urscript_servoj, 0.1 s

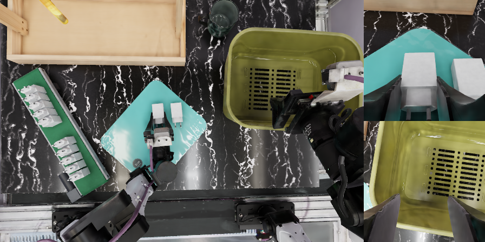R joints 9 77 79 -42 4 3, 363 -254 281, 78 6 -62, 8 -100 0, 57. L joints -56 128 39 76 -60 -10, 343 51 33, 99 7 -10, 7 -100 -1, 36. Camera 313 0 741, 1 -4 -100, -2 -100 4
servoj([0.1621, 1.3389, 1.3767, -0.7251, 0.0640, 0.0551]) # right
rq_move(88) # right
servoj([-0.9831, 2.2305, 0.6880, 1.3225, -1.0544, -0.1818]) # left
rq_move(149) # left

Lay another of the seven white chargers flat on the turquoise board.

rq_move(92) # right
servoj([-0.9864, 2.2534, 0.6890, 1.3491, -1.0661, -0.1738]) # left
rq_move(181) # left
